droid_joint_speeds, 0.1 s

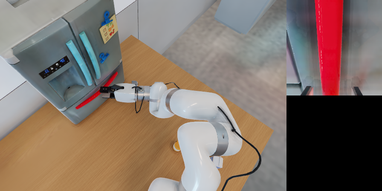R joints -65 40 27 68 85 73 -58, 564 -176 161, 76 65 0, 0 0 -100, 46. Camera 158 -2 952, 29 -33 -90, -74 -68 1

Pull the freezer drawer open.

[0.01, 0.01, 0.01, 0.01, 0.00, 0.00, 0.00, 0.48]
